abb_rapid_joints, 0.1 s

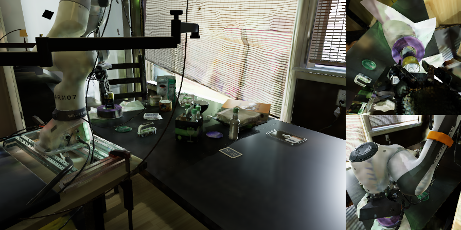R joints 23 27 19 -123 -36 144 117, 435 360 122, 15 -14 -98, 71 70 1, 73. Camera -488 -931 545, 73 60 -33, 64 -77 1
MoveAbsJ [22.8,26.7,19.2,-122.9,-35.8,144.1,116.9], vmax, fine, tool0;
g_MoveTo 72.9;

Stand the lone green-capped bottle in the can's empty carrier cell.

MoveAbsJ [22.1,24.9,20.1,-123.5,-34.3,142.2,115.5], vmax, fine, tool0;
g_MoveTo 87.3;
